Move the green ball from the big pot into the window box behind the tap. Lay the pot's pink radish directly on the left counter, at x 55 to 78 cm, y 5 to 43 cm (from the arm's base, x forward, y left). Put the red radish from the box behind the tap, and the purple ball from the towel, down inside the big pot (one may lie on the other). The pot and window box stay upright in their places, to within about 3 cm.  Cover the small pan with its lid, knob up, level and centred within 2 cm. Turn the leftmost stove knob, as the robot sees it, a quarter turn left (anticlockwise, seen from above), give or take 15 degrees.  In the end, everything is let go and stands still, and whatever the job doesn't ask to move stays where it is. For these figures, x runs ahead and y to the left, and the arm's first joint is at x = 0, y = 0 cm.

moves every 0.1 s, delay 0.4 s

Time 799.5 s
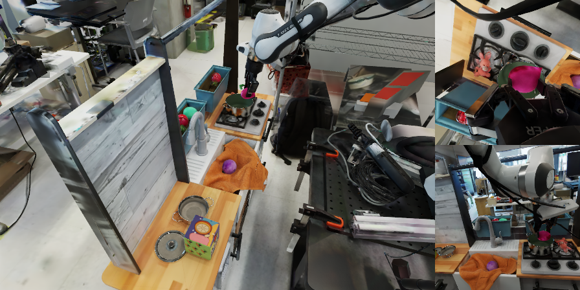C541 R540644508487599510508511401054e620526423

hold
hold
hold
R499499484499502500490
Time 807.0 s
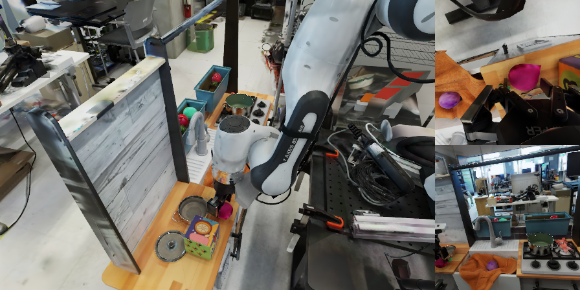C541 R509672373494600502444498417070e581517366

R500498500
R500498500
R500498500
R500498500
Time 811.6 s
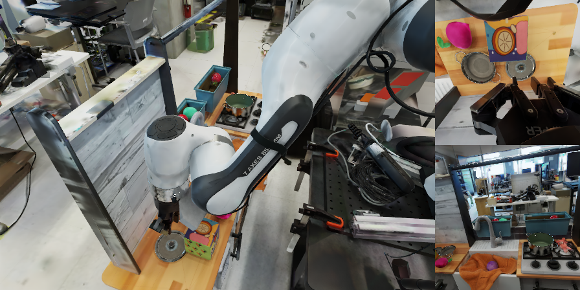C541 R474654346491600503458499409035e578524353

R496499501
R498498502
R500498502
R501499502
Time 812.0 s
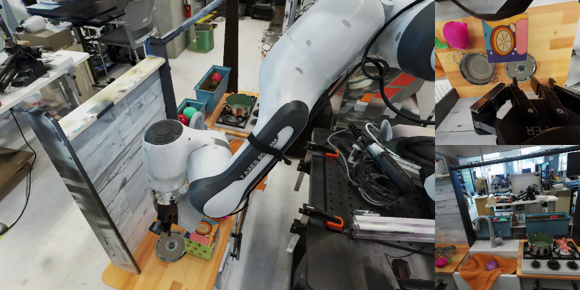C541 R473656346492600503457499410035e577526353

R502499501
R502499500
R502499500
R502499500
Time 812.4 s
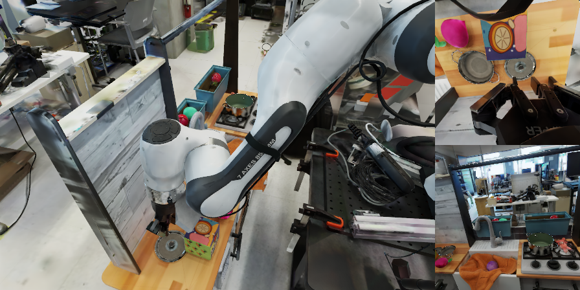C541 R472656346492600503457499410035e577527353

R502500500
R502500500
R502499500
R502499500
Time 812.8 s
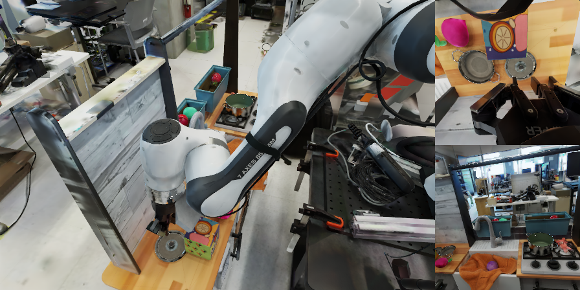C541 R472656346492600503457499410035e577527353

R502499500
R502499500
R502499500
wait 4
R499509498
R498520495
R497528494
R495535493
R491535494
R488534495
R486532497500500503500
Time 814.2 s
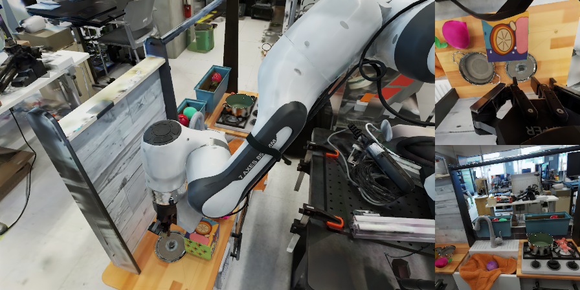C541 R473657346493600503457500410035e577528353

R485530498500500504500
R484527499500500504500
R484523499500499504500
R484520499500499504500
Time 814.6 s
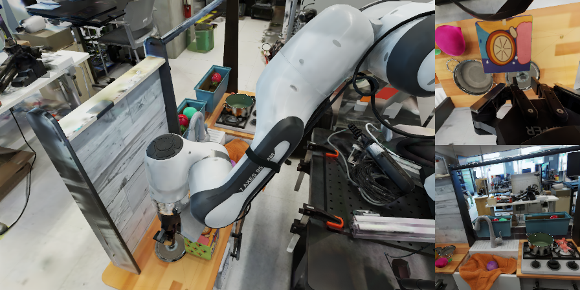C541 R476665345495600503457500410035e576533353

R485517498500499504500
R486516498500499504500
R487515498501499504500
R487515498501499504500
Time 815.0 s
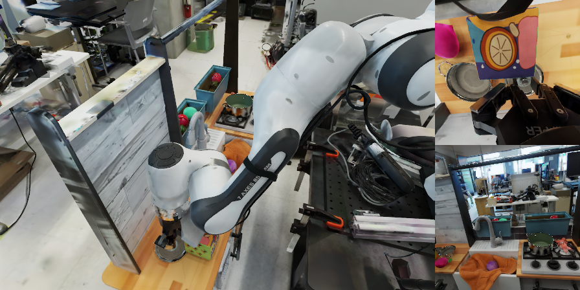C541 R475670345495600502457500410035e576538353

R487516498501499504500
R487514498500499504500
R487512499500499504500
R488510499500499504500
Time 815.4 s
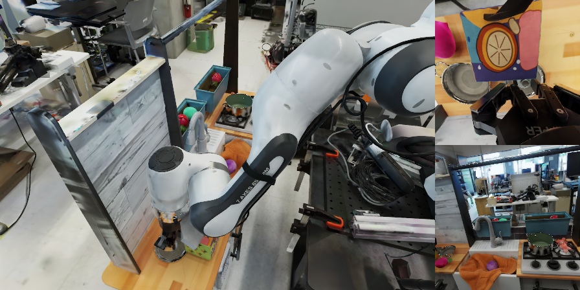C541 R475673345495600502457500410035e575541353

R488509499500499504500
R488508499500499504493
R488509499501499503493
R490508499501499503489
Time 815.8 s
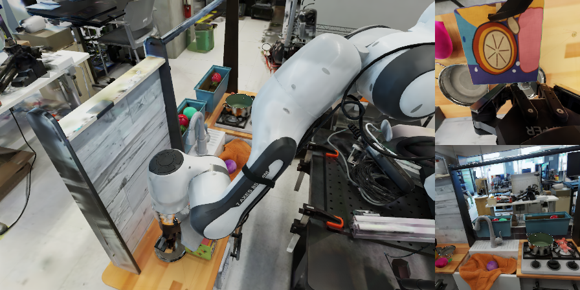C541 R475674344495600502457500410035e575542352

R492506499501499502494
R494503501501499502490
R496500502501499501494
R499499502500500500478
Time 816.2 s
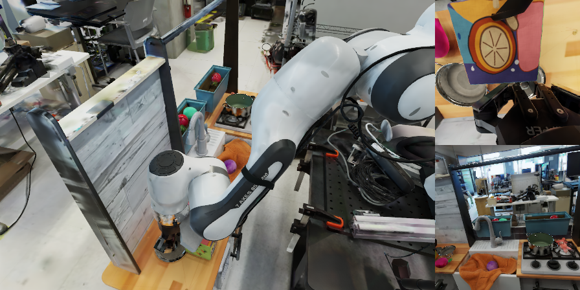C541 R474675344494600502457499410028e575544352

R501499502500500500482
R502499501500500499482
R502499501500500499482
R502499500
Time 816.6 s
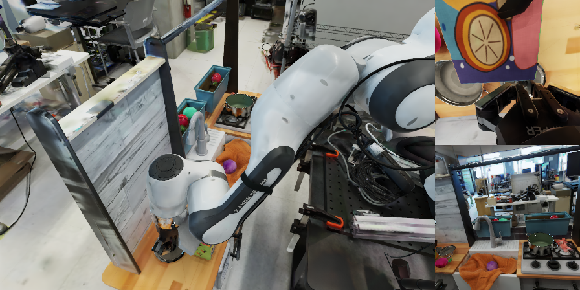C541 R472677344492600503457499410018e575547352

R502499500
R502499500
R502499500
R502499500
R500495501
R497491502
R496480505
R496470507
R499460509
R502453511
R507463508
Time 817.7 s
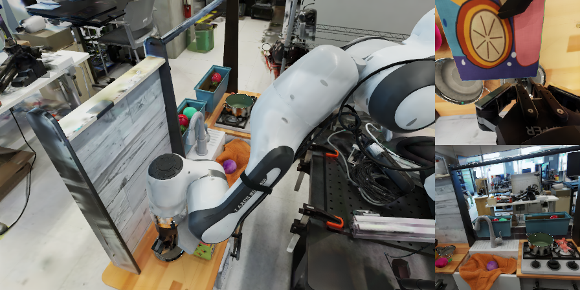C541 R471676345491600503457499410018e575546352

R511475505498500497490
R513487500498500497490
R514494498498500497490
R512496497498499497490
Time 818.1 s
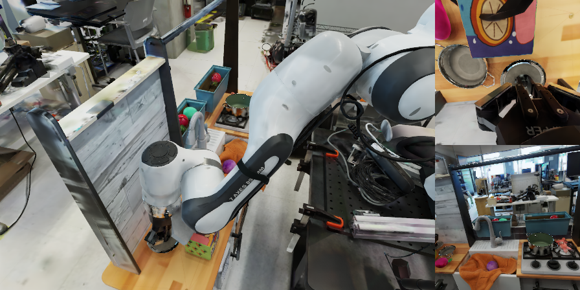C541 R467667347489599504457499410018e575542352

R510495497
R508494497
R506494498
R504496498
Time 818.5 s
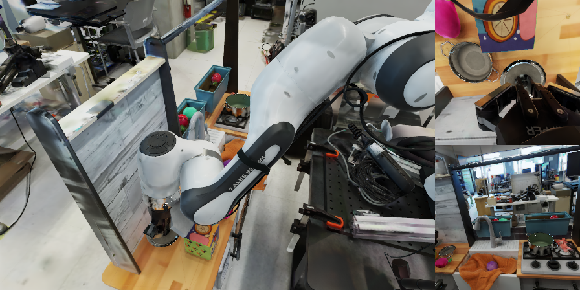C541 R468664349490599505457500410018e576538353

R502498499
hold
hold
R499502500
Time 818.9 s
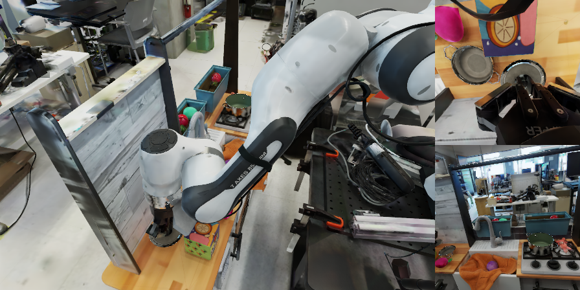C541 R470663348492600503458499409018e576536354

R498502500
R498502500
R498502500
R498502500
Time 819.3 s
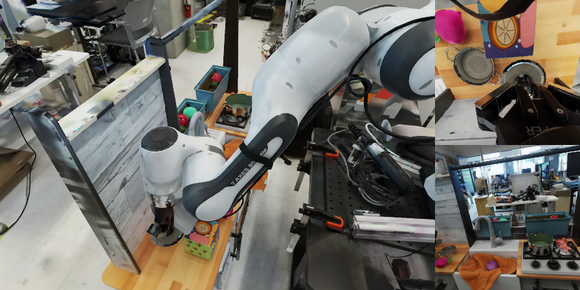C541 R471662348493600503458499409018e576534354

R498502500
R498502500
R498502500
R498502500
R498501500
R497501500
R497501500
R497500500
R498500500
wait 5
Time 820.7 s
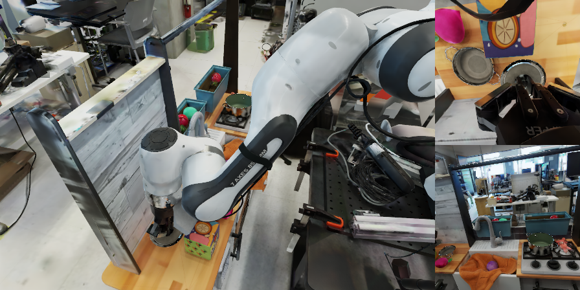C541 R470662348492600503458499409018e576535354

R505500513
R509499527
R515499540
R520499549
R523496550
R530494543
R535492534
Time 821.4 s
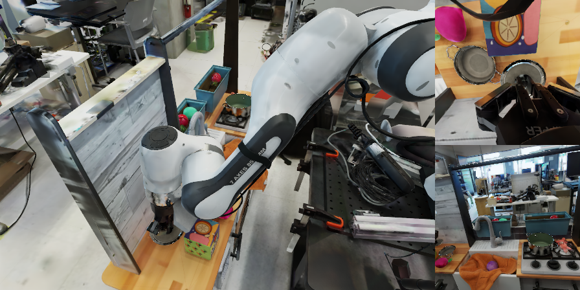C541 R470663351493600503458499409018e576535356

R537492525
R532491515
R530493510
R527495508
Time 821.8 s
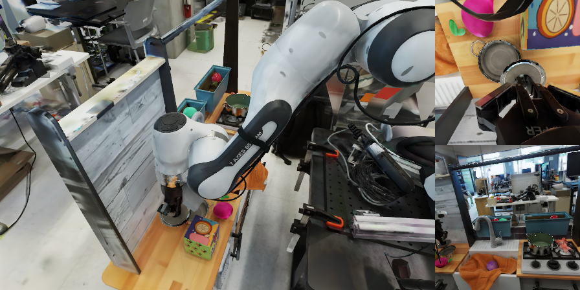C541 R475665366493600503457500410018e577533362

R524496507
R519499506
R515500506
R511501505
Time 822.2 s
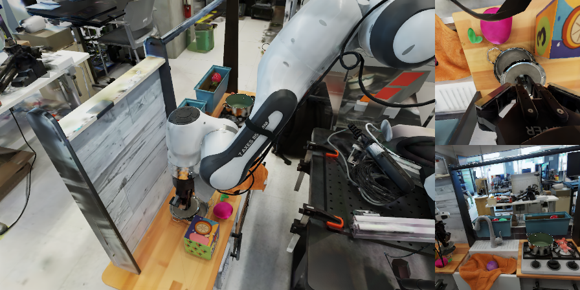C541 R481665371494600502457499410018e578528366

R508500505502499502490
R506500505502499503490
R505501504502499503490
R505503504501499503490
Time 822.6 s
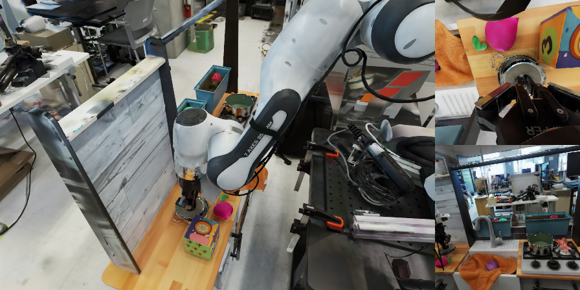C541 R485667371494600502457499410018e578526366

R505504504
R504504504
R504502504
R503501504502499502490
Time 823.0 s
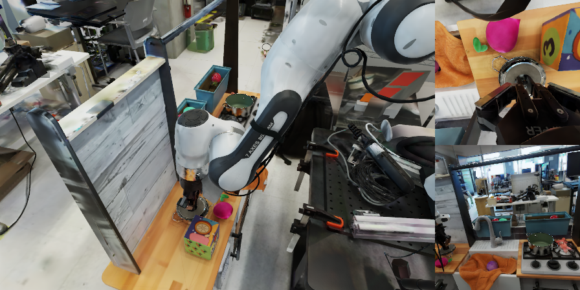C541 R486668371494600502457499410018e578527366

R503499505502499502490
R503499505502499502514
R503499505502499502514
R503499504501499502514
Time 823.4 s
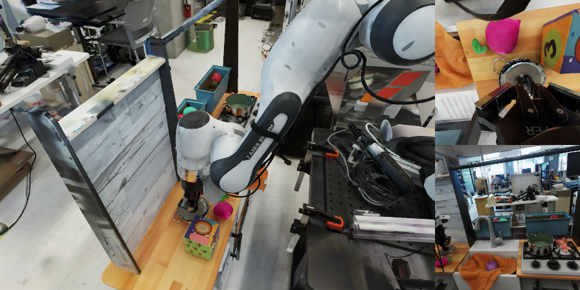C541 R486669371494600501457499410018e578527366

R503499502501500501507
R503498500
R503497500
R503497500
